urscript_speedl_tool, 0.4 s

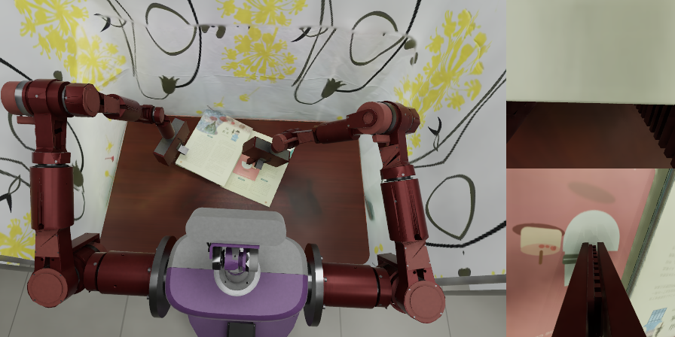R 0 1139 501, -53 85 7, -84 -53 12, 0. L -284 1125 520, -1 100 0, -40 0 -92, 60. Camera 1157, 1 92 38, 100 -1 0

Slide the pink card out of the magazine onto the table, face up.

speedl(in_tool([0.000, 0.000, 0.000, 0.00, 0.00, 0.00]), a=5) # right
rq_move(255) # right
speedl(in_tool([-0.010, -0.001, 0.025, 0.00, 0.00, 0.00]), a=5) # left
rq_move(88) # left
